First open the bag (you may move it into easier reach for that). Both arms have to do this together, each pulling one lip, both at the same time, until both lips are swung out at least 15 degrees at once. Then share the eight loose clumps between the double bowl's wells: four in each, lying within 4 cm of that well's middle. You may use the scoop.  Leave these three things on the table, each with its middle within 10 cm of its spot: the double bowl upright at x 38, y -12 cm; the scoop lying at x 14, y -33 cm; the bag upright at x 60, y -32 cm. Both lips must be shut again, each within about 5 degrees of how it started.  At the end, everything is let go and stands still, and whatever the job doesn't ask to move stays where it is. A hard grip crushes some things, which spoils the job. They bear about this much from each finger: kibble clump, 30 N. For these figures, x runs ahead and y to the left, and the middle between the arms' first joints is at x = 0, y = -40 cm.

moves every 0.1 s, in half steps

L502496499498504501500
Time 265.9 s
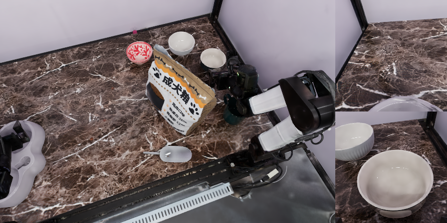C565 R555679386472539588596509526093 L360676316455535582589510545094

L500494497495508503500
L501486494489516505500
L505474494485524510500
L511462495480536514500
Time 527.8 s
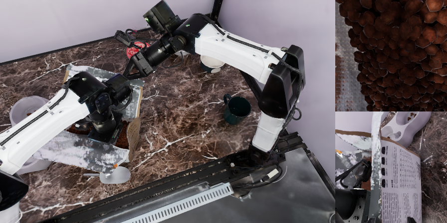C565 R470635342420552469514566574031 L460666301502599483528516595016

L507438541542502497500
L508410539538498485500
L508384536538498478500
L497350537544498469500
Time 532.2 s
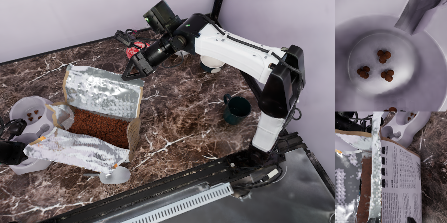C565 R470635342420552469514566574031 L381684293502599512600499495016

L485488552528512502500
L489486550526510502500
L491482550526508502500
L492478552526506502500
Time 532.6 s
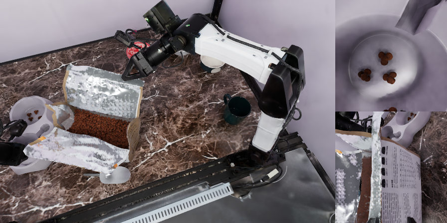C565 R470635342420552469514566574031 L380686293502599513600499492016

L492478552524504500500
L491478550523504501500
L492478547523502501500
L493480539518502502500
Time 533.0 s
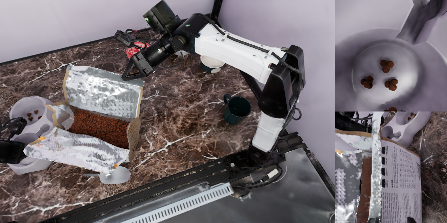C565 R470635342420552469514566574031 L380685296503598518600499491016

L494480533514500502500
L494482523511500502500
L496486515507500503500
L499490508
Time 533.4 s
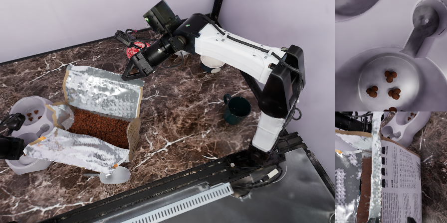C565 R470635342420552469514566574031 L379683299502597523600500490016

L498494501
hold
L499500496
L501502494
L501502494
L499502496
L499502496
L499502496
L499502496
L499502496
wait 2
L510516500
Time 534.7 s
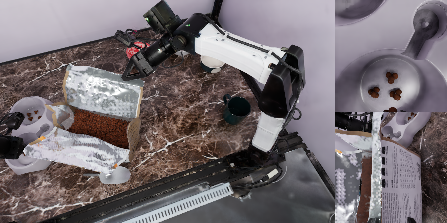C565 R470635342420552469514566574031 L379683300502597524600501491015

L523532506
L535548507
L545562508
L533558501
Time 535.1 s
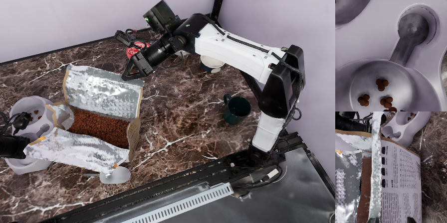C565 R470635342420552469514566574031 L383686301502597524599501489015

L519544499
L504538499
L502544496
L503552493
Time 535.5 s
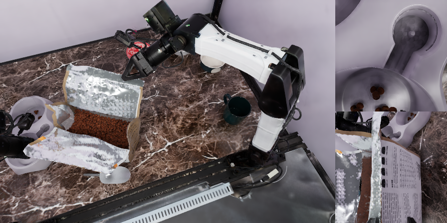C565 R470635342420552469514566574031 L384689301501597525600501490015

L503554490
L503546493
L503540493
L503534493
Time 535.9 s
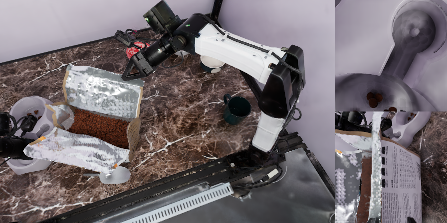C565 R470635342420552469514566574031 L384692302501597525600501490015

L503530490
L503528490
L504526488
L504528488494498499514
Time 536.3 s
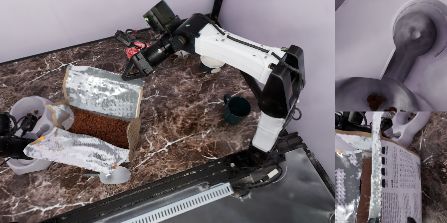C565 R470635342420552469514566574031 L384693302501597526600502490017

L505528487494498499510
L504524488494498499506
L503514493
hold
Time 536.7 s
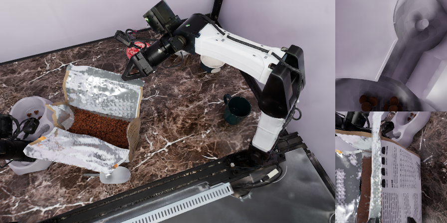C565 R470635342420552469514566574031 L384696300501597524600501491026

hold
hold
L499468498
L495438496
L492406496
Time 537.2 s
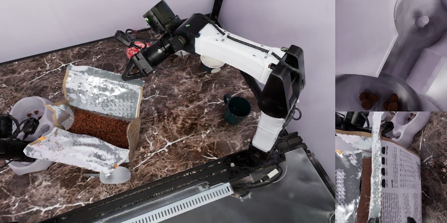C565 R470635342420552469514566574031 L384694300501598522600501492026

L488380501
L487370502
L487378492
L490408482
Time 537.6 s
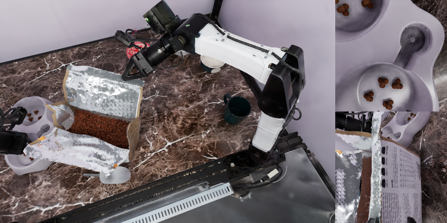C565 R470635342420552469514566574031 L382678303500597526600502492026

L492432479495504496500
L497458478495504496500
L498468487
L501470494
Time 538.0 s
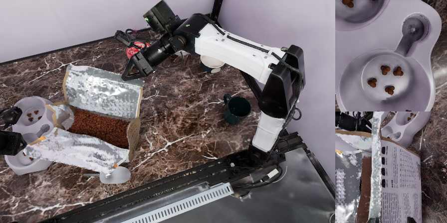C565 R470635342420552469514566574031 L382674300501598522600501493026

L501470502504504499500
L501470504506504498500
L499470506507504500500
L499472506507504500500
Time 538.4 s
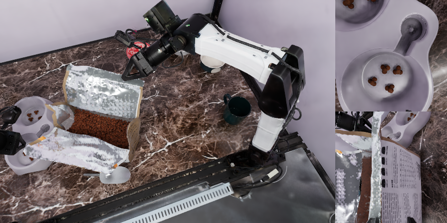C565 R470635342420552469514566574031 L382672300501597523600501492026

L500480503
L500492500
hold
L502504499
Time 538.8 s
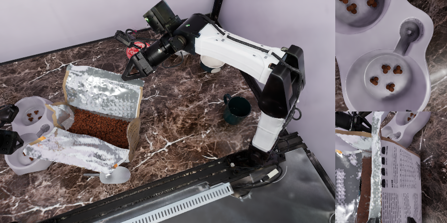C565 R470635342420552469514566574031 L382670300501597524600501490026

hold
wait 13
R499500496 L497502500502502499500
R497500492 L497500500503506498500
R495496482506498498500 L500494500509516496500
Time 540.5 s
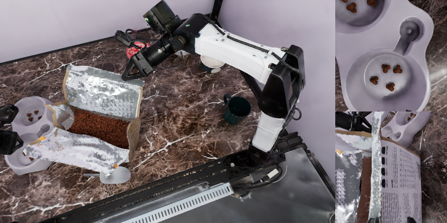C565 R470635342420552468514566574031 L381670300502597524600500490025

R493492473512496496500 L503490500514526495500
R490480458523496494500 L509480499523540494509
R491466453533496491500 L513470498527548493509
R492448447545498491495 L519460496531554493514
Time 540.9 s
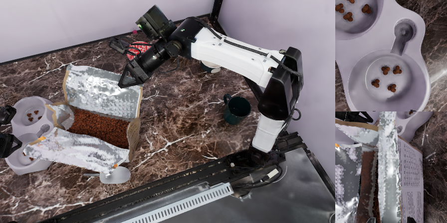C565 R467635335424557470514560579031 L381668300508595531597499477035

R494436446555500491495 L527458496533558491508
R497440441559502490494 L531458493533560491512
R496450439561502489500 L534456489533562491508
R496466439561504489500 L537454486532562490513
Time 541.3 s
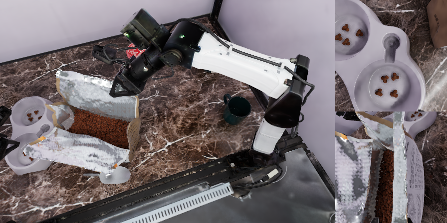C565 R464627323427566482512538592025 L382662300519589542590501456049

R496474442562508488500 L541454481530562491508
R496484446558508489500 L542452480531562488512
R495484452555510491500 L542446483534562489508
R497484468545510495500 L540438484535562487512
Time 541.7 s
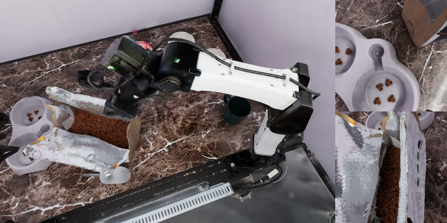C565 R462627310432573498512514598025 L385658297534582545576504436063

R496488481538512498500 L541430486536562489508
R497488495526510499500 L543430484539562490507
R498488504518510502500 L545436481536560489500
R499488508511508502500 L549442475538556488500
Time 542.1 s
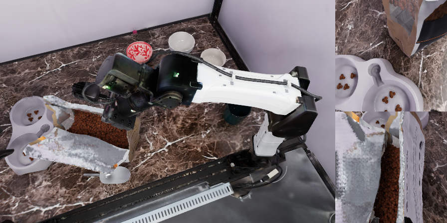C565 R462627307433574506513503599025 L388650296547574548558515420071

R497490510508506501500 L550442474541550488500
R497490510507506503500 L555440471549544490500
R497490507507504503500 L557436467555538491500
R499480506506504501500 L568438464555538491500
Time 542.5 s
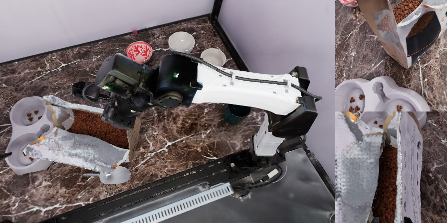C565 R462627307433574508514502599025 L392643293556563553543532416071

R502470503506504501500 L576448461551538489500
R514452502506504501508 L586464466537544486500
R526452499504504499508 L594474470528546485500
R551458496504502495516 L605480475517552486500
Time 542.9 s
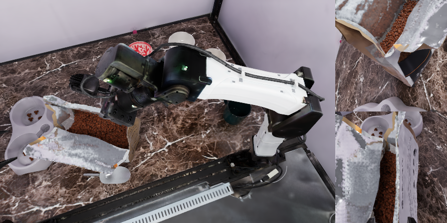C565 R463619307431572509514501599034 L402638290567554552527547416071

R570460492503502493511 L608484476510554486500
R569466493502504496507 L582486481506542488500
R582462491503504500511 L572480491502536489500
R590468493502504503511 L565472498500532490500
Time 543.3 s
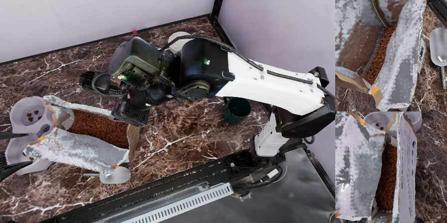C565 R472614305432573509513501599049 L414638287578551536509548413071

R593486493502504499508 L566464503501532492500
R595496492500506497508 L560446516504528492500
R594502490500506497508 L556436527501522492500
R589510491501506494505 L551434530501518492500
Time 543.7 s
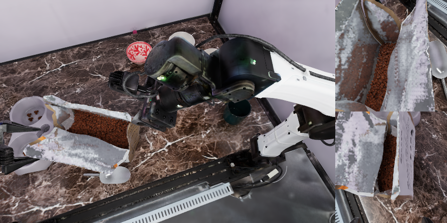C565 R486612303431572509513501599059 L423633290582551525496550413071

R584510495501506494500 L549436541499512491500
R578506496500506497500 L546438551497506492500
R562510498502506496500 L540444550495504493500
R550514499501506494500 L538452561492500496500
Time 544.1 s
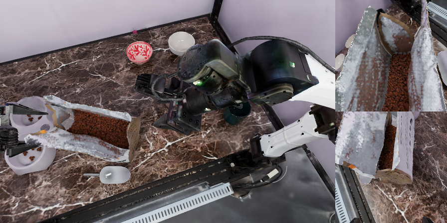C565 R498610301430571509513501599060 L428625298584549521493549413071

R539512500501506494500 L537464562487496499500
R527516503501506494500 L530474553487496499500
R518516505501506494500 L528484546481490501500
R511514505501506494500 L523490540477486502500
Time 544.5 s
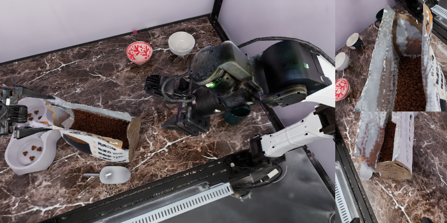C565 R501610301431572509513501599060 L432622306584551520495543410071

R506514505501506494500 L519490531480488502500
R505514504501504494500 L518496526473484504500
R503512505502504496500 L515500518465480505500
R503512505 L519506513457478506500
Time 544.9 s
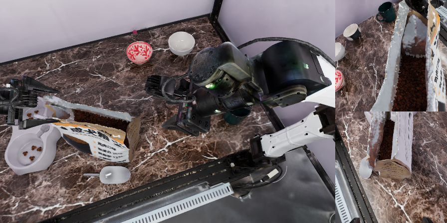C565 R502611301432572510514500599060 L434622311581555520502531405071

R502510503 L520510508455480505500
R501502502 L516512501459484504500
L514512495463490504500
L514512492467494501500
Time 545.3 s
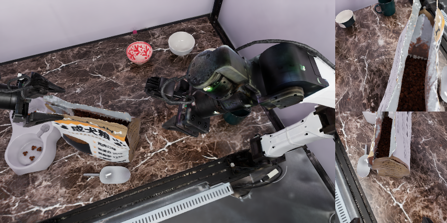C565 R502613301433573511515499599060 L435625313579560516509515401071

L515512490468496500500
L518514490468498500500
L516510488476500500500
L514502488483500500500
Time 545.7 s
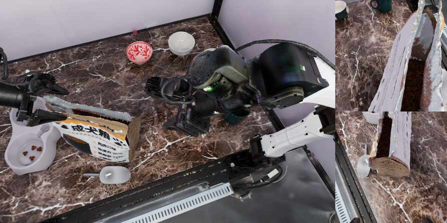C565 R502613301433573511515499599060 L436627313578561510511503401071

L511496488490502500500
L509492489494502499500
L509492489
L509494489
